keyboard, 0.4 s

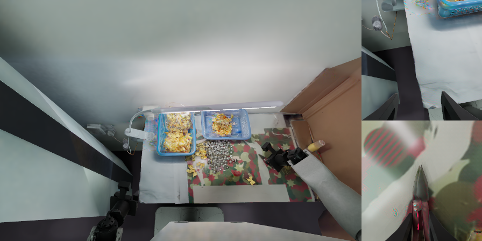R 474 965 239, -17 97 17, 72 1 69, 19. L -214 827 71, 11 77 63, 99 0 -17, 49. Base. Head 0 63. Camera 979, 0 89 45, 100 0 0

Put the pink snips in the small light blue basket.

R> a14 r18 w4 i1 j1 x6
